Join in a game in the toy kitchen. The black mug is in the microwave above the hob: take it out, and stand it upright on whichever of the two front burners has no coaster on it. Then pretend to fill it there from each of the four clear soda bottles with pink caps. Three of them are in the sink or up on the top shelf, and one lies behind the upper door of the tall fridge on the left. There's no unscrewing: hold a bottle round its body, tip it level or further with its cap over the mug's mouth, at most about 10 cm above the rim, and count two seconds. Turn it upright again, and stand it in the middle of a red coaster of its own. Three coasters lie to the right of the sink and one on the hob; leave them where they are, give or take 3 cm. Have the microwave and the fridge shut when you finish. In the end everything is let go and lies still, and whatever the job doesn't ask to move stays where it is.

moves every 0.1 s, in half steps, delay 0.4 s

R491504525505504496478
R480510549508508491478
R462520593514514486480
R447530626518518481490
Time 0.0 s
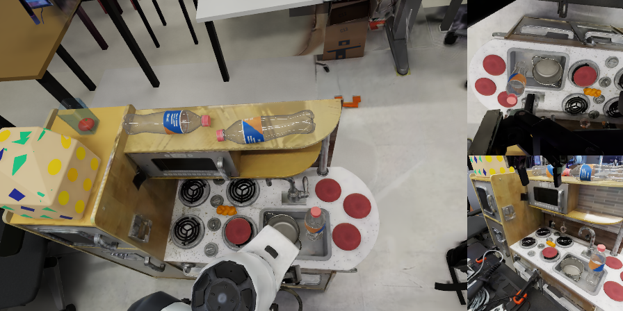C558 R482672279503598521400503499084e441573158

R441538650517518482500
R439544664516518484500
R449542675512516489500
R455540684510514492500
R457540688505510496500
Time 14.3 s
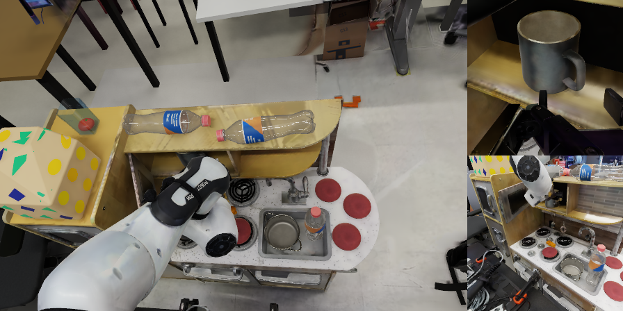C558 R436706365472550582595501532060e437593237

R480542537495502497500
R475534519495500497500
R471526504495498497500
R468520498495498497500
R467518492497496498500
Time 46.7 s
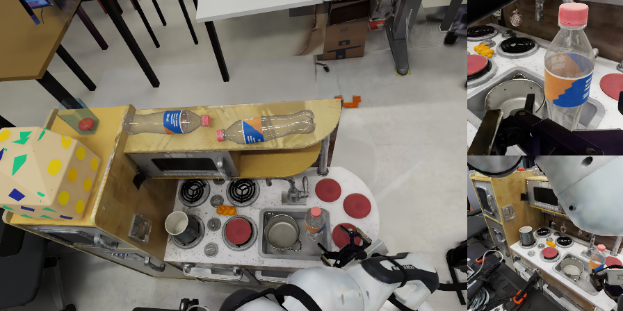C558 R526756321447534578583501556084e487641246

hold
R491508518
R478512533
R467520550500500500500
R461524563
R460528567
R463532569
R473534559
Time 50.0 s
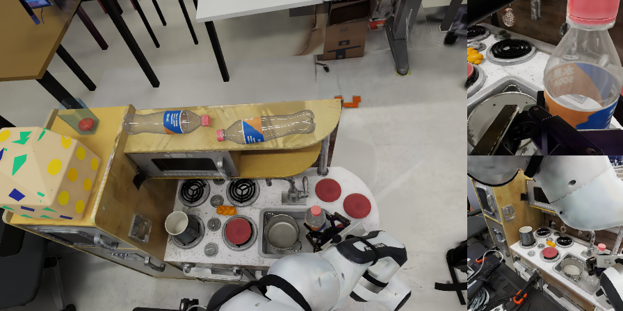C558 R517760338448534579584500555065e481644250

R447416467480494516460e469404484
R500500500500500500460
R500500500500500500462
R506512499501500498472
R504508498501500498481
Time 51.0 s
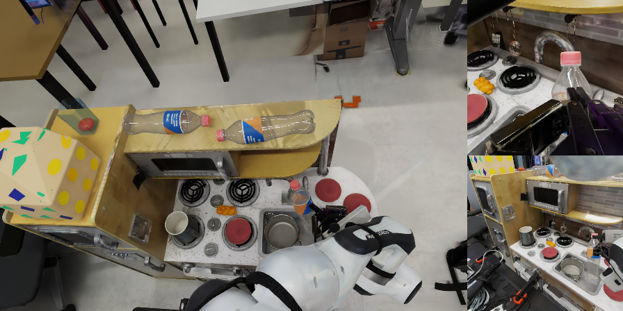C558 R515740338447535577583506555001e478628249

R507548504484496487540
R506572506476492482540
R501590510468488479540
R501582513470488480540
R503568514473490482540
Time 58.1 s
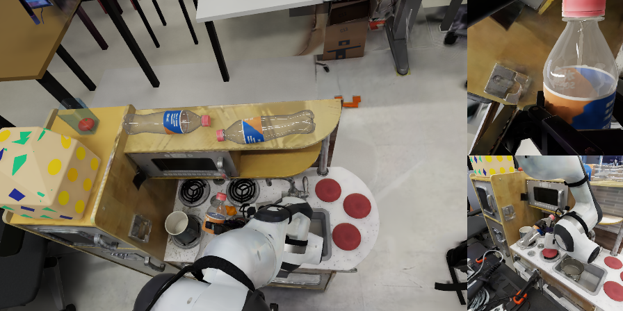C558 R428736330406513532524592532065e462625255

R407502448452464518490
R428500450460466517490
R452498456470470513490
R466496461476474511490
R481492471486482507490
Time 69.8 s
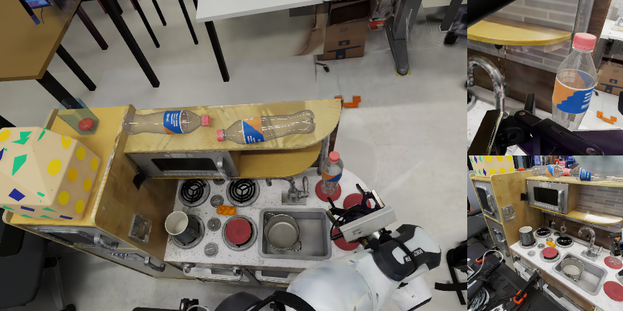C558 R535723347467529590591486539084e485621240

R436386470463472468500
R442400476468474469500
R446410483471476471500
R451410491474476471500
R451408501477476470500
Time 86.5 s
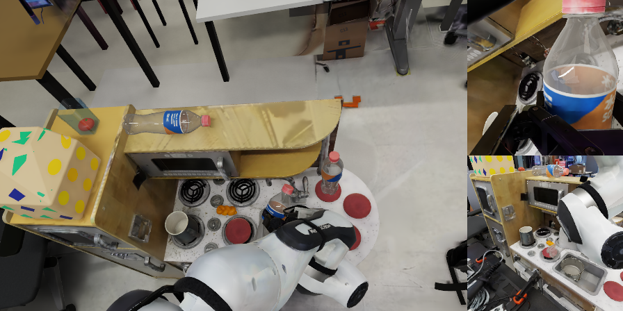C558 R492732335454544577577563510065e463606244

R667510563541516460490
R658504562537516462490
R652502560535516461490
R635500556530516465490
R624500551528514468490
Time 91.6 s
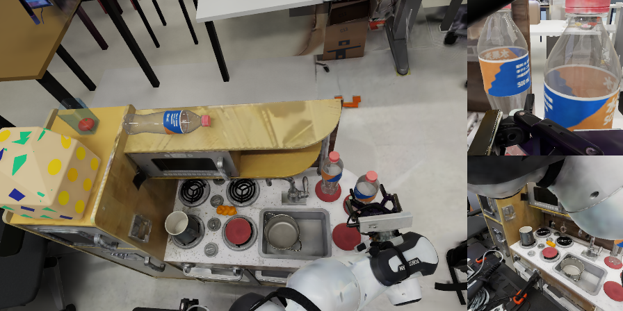C558 R559745354494514599600500506085e490651245

R494464400
R492462396
R483460407
R476458421497502498500e502406479
R448446451495500497500e486394488
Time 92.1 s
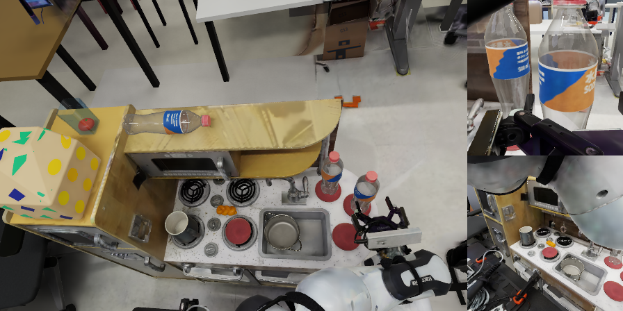C558 R562745341492514599600501508085e492647243

R426432477493498496500
R387410507490494493500
R357394523487492491500
R336386530481488489500
R325380528478488490500
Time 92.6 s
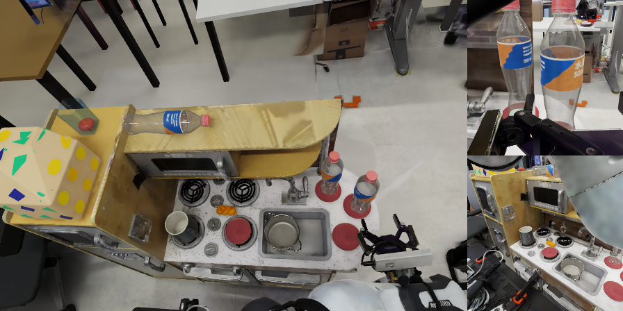C558 R561741329491516598600500509085e492636241

R325378518474484488500
R328378506471482486500
R332378496468478486500e397340431
R335378491464474488500e401352417
R337376488462470489500
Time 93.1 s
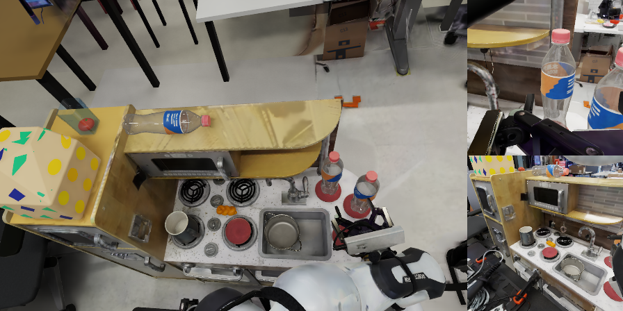C558 R537724339482525595598495519085e479616241

R339376486459468490500
R349386486459468490500
R361396482459468490500
R376412480461470491500
R392424478463472490500
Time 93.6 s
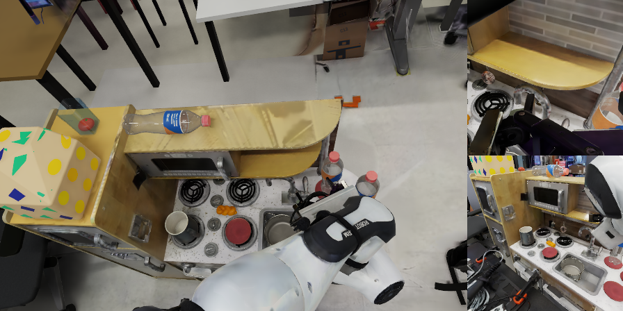C558 R509703343467547582591492541085e463594234

R401430487466474489500
R404432496470474487500
R402434507471472486500
R397434513474470485500
R397436521476470482500
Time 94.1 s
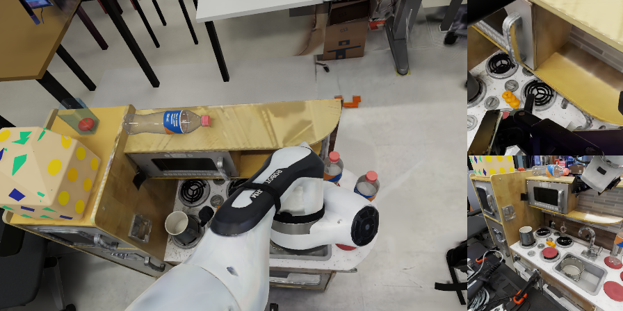C558 R487686343455568558578497563085e453584224

R400440527479470481500
R396442537482468476500
R397446547484468473500
R391450562486464467500
R386456578489462462500
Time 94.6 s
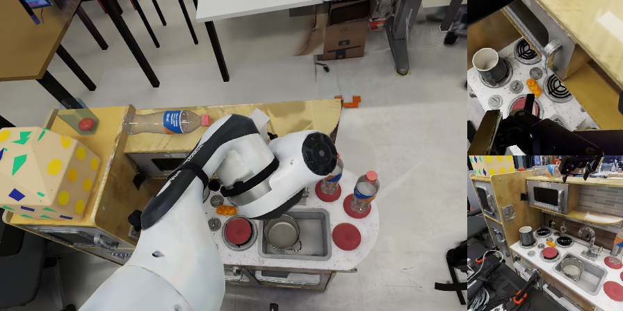C558 R470675347456582537564499577085e447582223

R385464594494462458500
R385470604499462454500
R394476605501462455500
R401478602503464456500
R414480594502468461500
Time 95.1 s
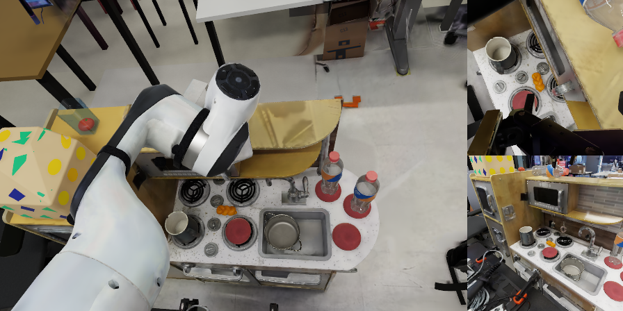C558 R451664358469592523543492590085e440585228

R424480586502472465500
R439484570502478472500
R453486556502484479500
R471492536501490488500
R484494521500496493500
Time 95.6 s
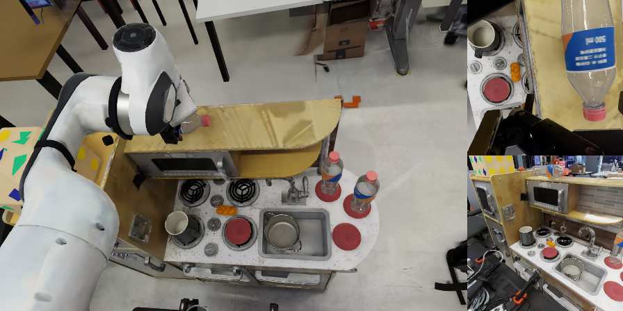C558 R433659374491597521518481597085e431596240

R491494511
R495494504
R494494498
R492494497
R492496497
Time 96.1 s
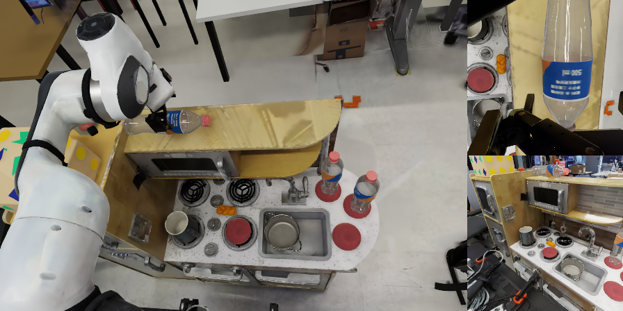C558 R428658382499598522509478597085e428605247

R494498498
R496500499
hold
hold
hold
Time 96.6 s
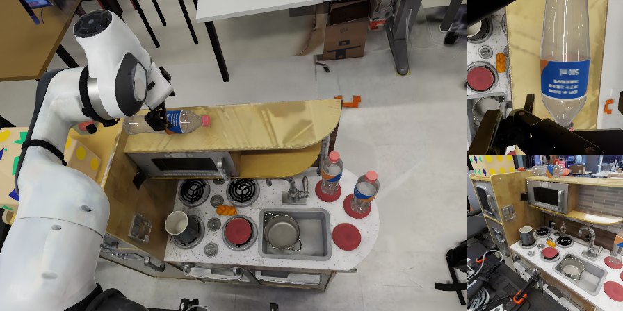C558 R428657382499598521509479597085e429606248

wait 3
R496518499
R494536501
R492556504501502503500
R492568509
R491574513
R493572514
R494560513
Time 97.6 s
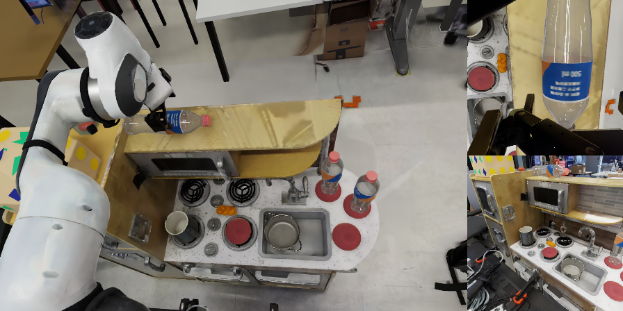C558 R427660382499598520510480598085e428607248

R495550511
R496530507
R495514504
R494504501
R494500501
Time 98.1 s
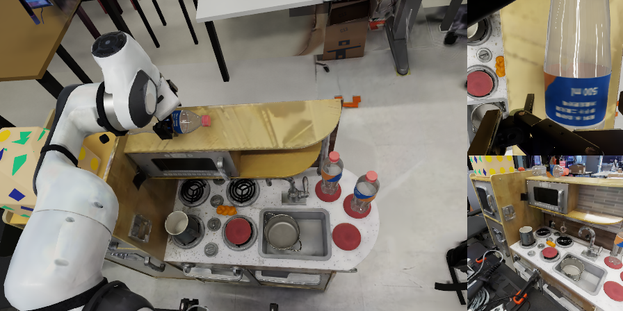C558 R427673384499598520511480598085e427610250

R494500501
R494500501
R496502499502500501460
R496502495502498501460
R497500493500498500460
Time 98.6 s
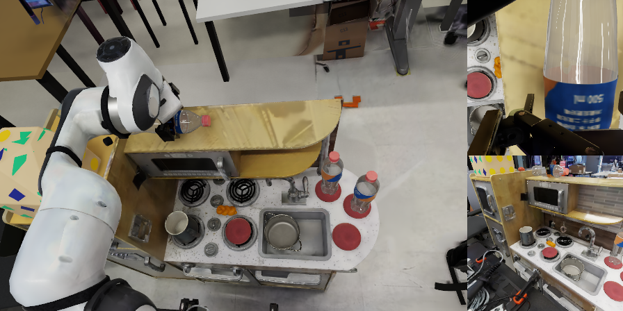C558 R427674385499598520511480597085e427611251

R500498493500498500460
R500496493499498502460
R502498494500498500460
R502498497500498500460
hold
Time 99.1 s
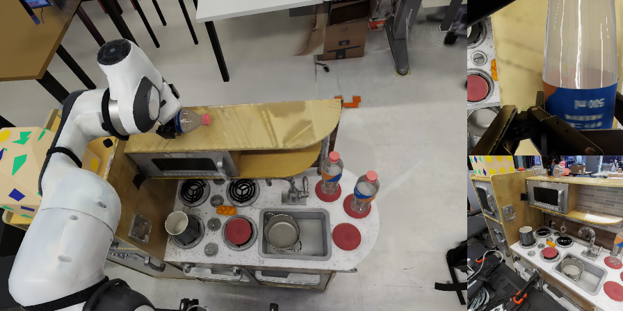C558 R426675385499598522511479597065e427611250

hold
hold
hold
hold
hold
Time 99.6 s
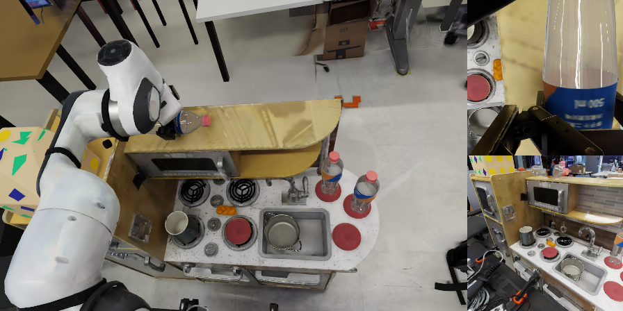C558 R426675384498598521511479597065e427609249

R502476501
R504454501
R516440494
R529434486
R546444471496498499490
R557456461493498500490
R550472442491490503490
R540484428487484506490
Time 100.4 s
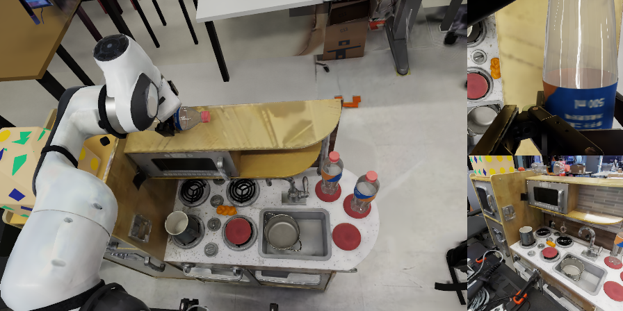C558 R428668384498597523510477597065e427607248

R507496403482468509490
R479502383477456513490
R454508364472444517490
R437512350470438521490
R434520350472434520490
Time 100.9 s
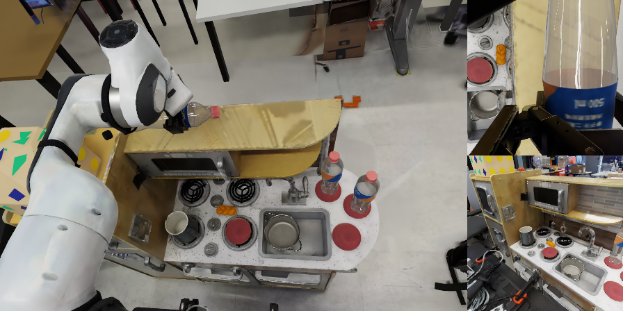C558 R437662377497598520503481598065e430600243

R435528356475434519490
R441544369481436518490
R444558379483436518490
R448578391489438519490
R450592402492438519490
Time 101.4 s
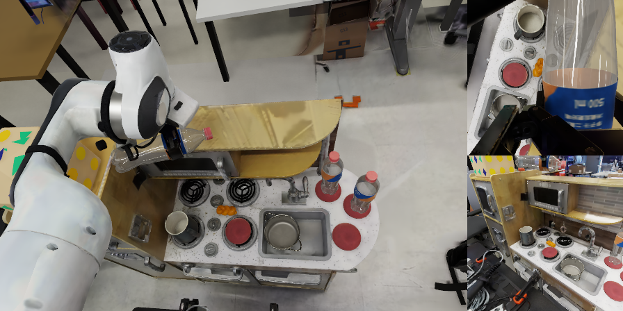C558 R429665353483599499467495594065e432591235

R453614416500436522490
R452630427506434523490
R452644435508434524490
R455650441509432526490
R457652452508432527490e510534543
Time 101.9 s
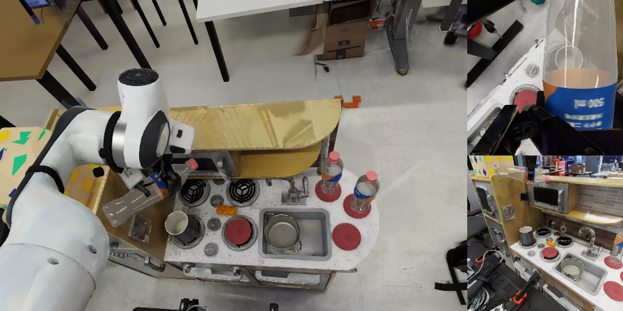C558 R419681334475595483432495573065e432586229

R459656463508432527490e511548560
R463652476507434526490
R465646484507438526490
R470626494506446523490
R472610503506454521490
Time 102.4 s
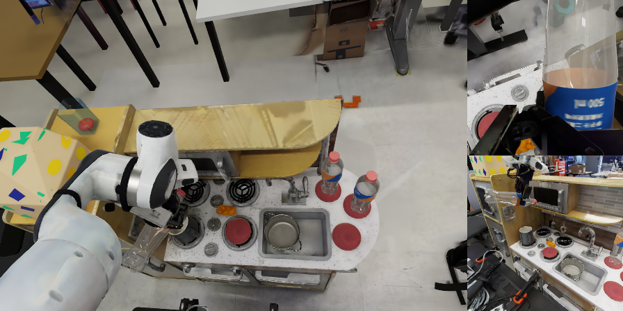C558 R409708320469592474409480536065e431589232

R477580513504466515490
R481558521504474512490
R488532528503484509490
R494516530503492507490
R497506529
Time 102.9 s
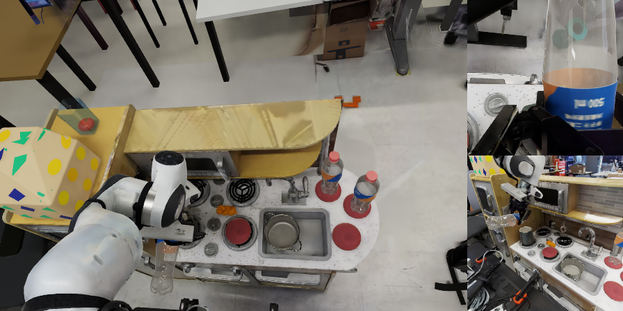C558 R404732313468588465406467502065e431597241

R498504528
R498504525
R496504524
R498506521
R501506513
